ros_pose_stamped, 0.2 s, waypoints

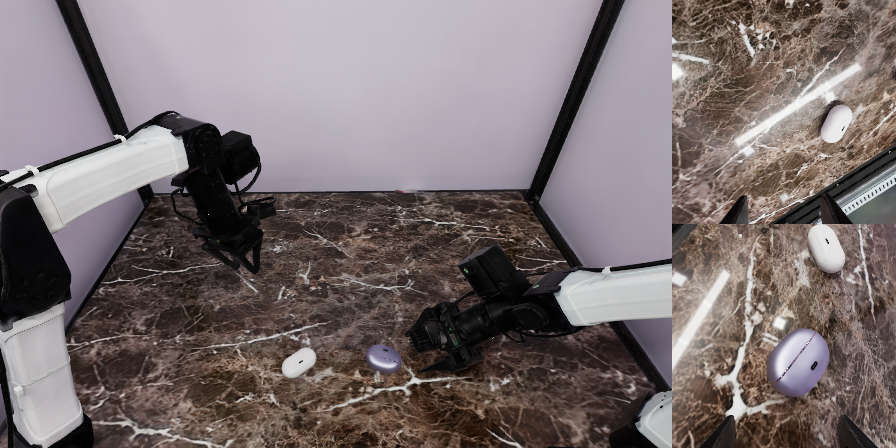R 182 -128 58, 1 73 -68, 90 29 33, 61. L 285 179 171, -11 -22 -97, -46 -85 25, 44. Camera -179 13 651, 77 0 -64, 0 -100 -1
right_pose: {position: {x: 0.1824, y: -0.1283, z: 0.0578}, orientation: {x: -0.486, y: -0.777, z: -0.342, w: 0.208}}
right_gripper: {position: 0.0607}
left_pose: {position: {x: 0.2852, y: 0.1794, z: 0.1705}, orientation: {x: 0.962, y: -0.244, z: -0.026, w: 0.121}}
left_gripper: {position: 0.0438}

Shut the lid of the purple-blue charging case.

right_pose: {position: {x: 0.2029, y: -0.1145, z: 0.0916}, orientation: {x: -0.455, y: -0.767, z: -0.407, w: 0.196}}
right_gripper: {position: 0.0620}
left_pose: {position: {x: 0.2850, y: 0.1796, z: 0.1705}, orientation: {x: 0.962, y: -0.244, z: -0.027, w: 0.121}}
left_gripper: {position: 0.0443}
